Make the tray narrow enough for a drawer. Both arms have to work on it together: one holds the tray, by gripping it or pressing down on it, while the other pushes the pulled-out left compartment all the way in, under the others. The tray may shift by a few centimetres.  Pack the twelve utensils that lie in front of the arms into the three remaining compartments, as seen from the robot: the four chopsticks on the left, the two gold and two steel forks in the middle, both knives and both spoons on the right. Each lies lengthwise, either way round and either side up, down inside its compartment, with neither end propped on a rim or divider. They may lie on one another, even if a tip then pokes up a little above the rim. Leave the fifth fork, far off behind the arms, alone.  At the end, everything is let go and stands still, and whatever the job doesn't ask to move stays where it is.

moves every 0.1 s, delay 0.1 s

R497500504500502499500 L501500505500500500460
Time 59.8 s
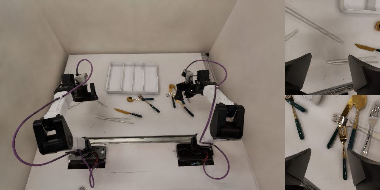C558 R562712382449574543582527551081 L425710375526580554596473496080

R495500508500503498500 L501500510500500500460
R487500520499509496500 L503500524500500501460
R479499532499513494500 L504497539501499502460
R476496541500516493500 L505490550503499503462
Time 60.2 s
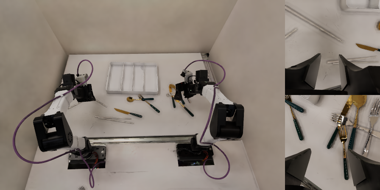C558 R561714383452577543584527547081 L426713376526583550596472497030

R477491550502519492500 L505486556505499503479
R480488553504522491500 L504485557506498503500
R479489553504523491500 L504486558506498503500
R478490552503523491500 L506488558505498504500
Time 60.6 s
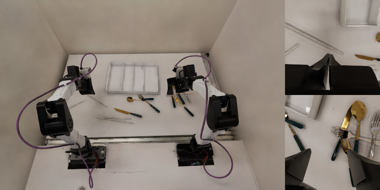C558 R552715393465582545591520535081 L427713389524584549596474497000

R478490551503523491500 L507488558505498504500
R479491549502523490500 L507488557505498503500
R479492545501523490500 L507489555504498503500
R479494542500523490500 L507490553502498503500
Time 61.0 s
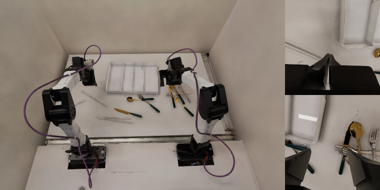C558 R543714407480584550597512519081 L428712405522584551597477497000

R480495539500522491500 L507491550501498503500
R482496535500518492500 L508493545
R484497532500515494500 L508495540
R490505523500510495500 L507508529
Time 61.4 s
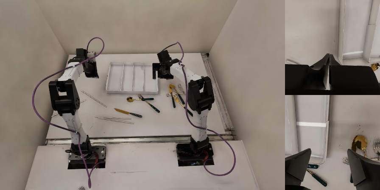C558 R534714419494585552600505504081 L429712421520584551598478498000

R494512514500507496500 L506517519
R498516506500505497500 L505522511
R498516505501503498500 L505520510
R497515505503503499500 L505519510504500501500
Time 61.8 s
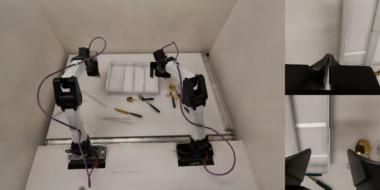C558 R532718423499587550600502498081 L429717425519585549598478499000

R497515505503502499500 L505517509504500501500
R497515505503502499500 L505514509504500501500
R496512507504502499500 L505511510504500500500
R496510508504502499500 L505509509504500500500
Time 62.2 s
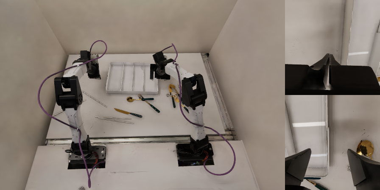C558 R533722423500587549600502498081 L429722425519585549598479499000

R496510507504501499500 L505509509504500500500
R497510506504501499500 L504509508503500500500
R497509505504501499500 L504508508503500500500
R497508505503501499500 L504507508
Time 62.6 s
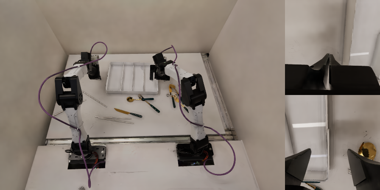C558 R533726423500587550600502497081 L429725425519585550598479499000

R496504507504501499500 L504505507
R496502507504501499500 L504503507
R497502506503501499500 L504502506
R497502505503501498500 L504501506
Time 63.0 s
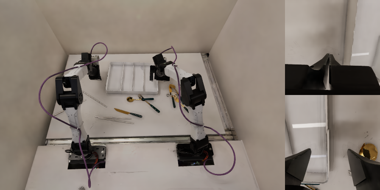C558 R533727423499587550600502497081 L429727426519584550598479499000

R497502504503501498500 L504501505
R497502505503501498500 L504501504
R497502504 L502500502
R499502503
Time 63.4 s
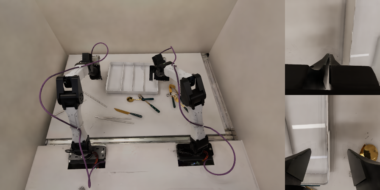C558 R532727424500586551600501497081 L430727427519584551598479498000

R501500502
hold
hold
hold
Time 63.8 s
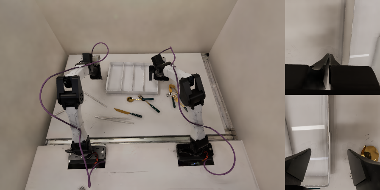C558 R532727425501585553600500497081 L430727427519583552598479498000

hold
R500501500499500501460
R500503500499500501460
R500506500499500501460
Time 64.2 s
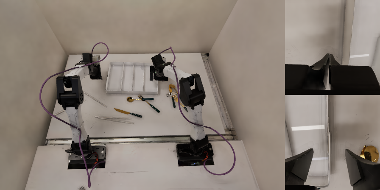C558 R532727424501585553600500496071 L430727427519583552598479498000

R500509500499500501460
R500510500499500500461 L500499499
R500508499499500500478
R501507499 L507500499
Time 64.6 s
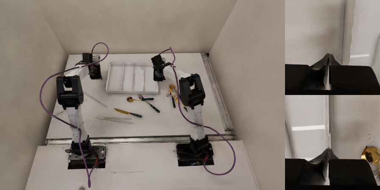C558 R531728424501585553600501496003 L430727427519583552598479498000

R501507499 L514500499
R501506499 L529501498
R501507499 L543501498
R501506500 L545501499
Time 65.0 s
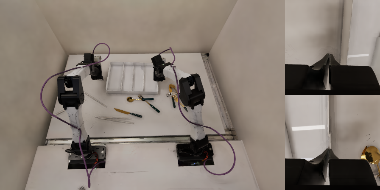C558 R531728424501585553600501496003 L432728427519584551598479499000

R501506500 L547500500
R501506499 L544499502
R500506499 L544500501
R500506499 L548501500501500497500
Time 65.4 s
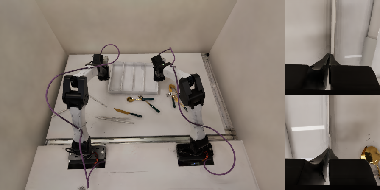C558 R532728425502585553600500496003 L444729426516585551598482499000

R500506499 L545501500501501497500
R500506498 L540502501501500497500
R500506498 L535502502501500497500
R500506498 L532500503501501496500
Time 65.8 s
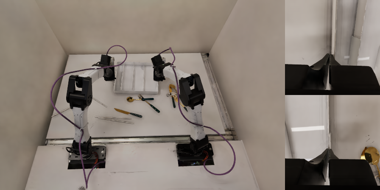C558 R532728425502584554600500496003 L453730425515585551599483500000

R500506498 L531498503501502496500
R500506497 L529497504501502496500
R500506497 L529497504501502496500
R500506497 L529497504501503496500
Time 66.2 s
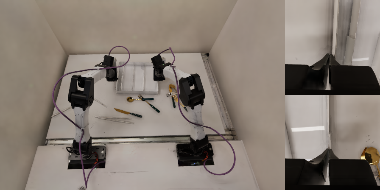C558 R532728425502584554600500496003 L457731425514585551599483501000

R500506497 L529498503501503496500
R500506497 L529497502501503496500
R500506496 L527497502501503496500
R500506496 L524497503501503496500
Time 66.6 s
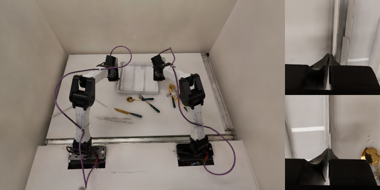C558 R531728425502584554600500496003 L459731425513585552599484501000

R499506496 L522497503501503496500
R499506496 L521497503501503495500
R499506496 L520497503501503496500
R500506496 L520497503501503496500
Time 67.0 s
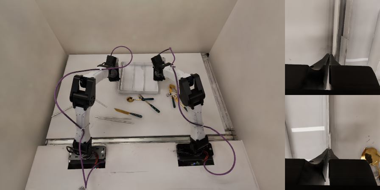C558 R531728425502584554600500496003 L460731425513585552599483502000

R500505496 L519497503501503496500
R500505496 L515497502501503496500
R500505496 L508497501500502497500
R499506495 L505498501
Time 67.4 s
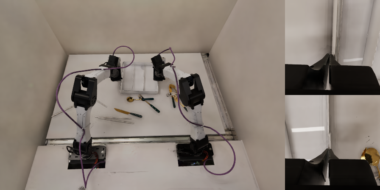C558 R532728426502584554600500496003 L463731426515584552598482500000

R499506495 L505497501
R499506495 L505498501
R500506495 L505498501
R500506495 L504498501
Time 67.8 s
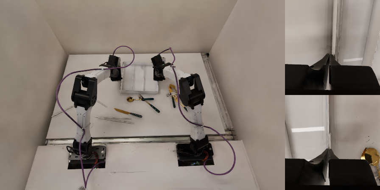C558 R532728426502584554600500496003 L464731426515584552598482500000

R499506495 L504498500
R499506495 L503498500
R499506495 L503498500
R499506495 L503498500
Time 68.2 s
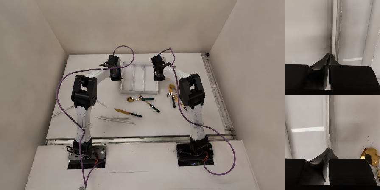C558 R532728426502584554600500496003 L464730426517584551598481500000

R500506495 L503498500
R499506495 L503498500
R499506495 L503498500
R499506495 L502499500
R499506495 L502499500
R499506495 L502499500
R499506495 L502499500
R499506495 L502499500
R499506495 L502499500
R499506495
R499506495
R499506495
R499506495
R499506495
R499506495
R499506495 L496499500
R499506495 L491499500
R498506495 L482499501
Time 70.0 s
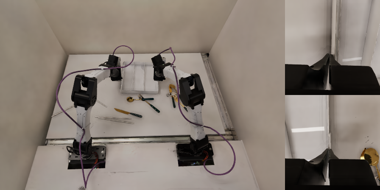C558 R532728426502584554600500496003 L464730426517584551598480499000

R498506495 L474499501
R498505495 L473493501
R499506495 L472487501501498504500
R498506495 L472473501502497506500
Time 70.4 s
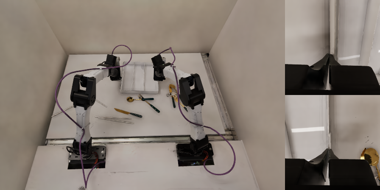C558 R532728426502584554600500496003 L464730426524583550597474497000

R498506495 L472459501502497508500
R498506495 L472457501502497508500
R499501495497500501524 L471455501503496508500
R499497495497500501524 L471459500503496508500
